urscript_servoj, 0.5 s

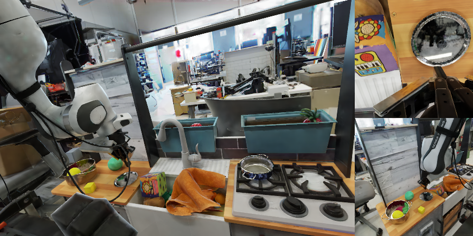R joints 12 55 -3 -103 -1 170 11, 656 103 64, 20 0 -98, 0 100 0, 0. Camera 184 -382 411, 86 41 -30, 37 -91 -19
servoj([0.2068, 0.9645, -0.0518, -1.7964, -0.0150, 2.9624, 0.1979])
rq_move(255)

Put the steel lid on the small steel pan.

servoj([0.2688, 0.9462, -0.0781, -1.8864, 0.0081, 3.0479, 0.2270])
rq_move(152)
